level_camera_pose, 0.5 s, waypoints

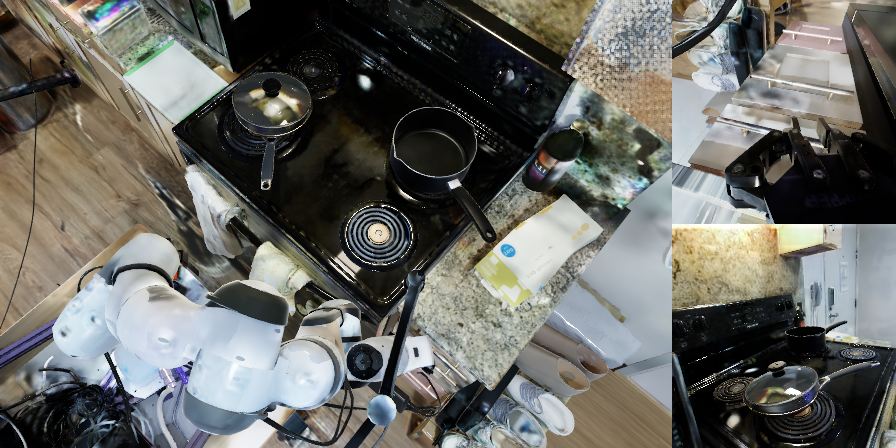R 213 1281 241, 47 85 22, -72 23 65, 29. Camera 1190, 0 91 42, 100 0 0
R553820310547585522428523565029

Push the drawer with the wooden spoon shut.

R558821314548584524428522566030
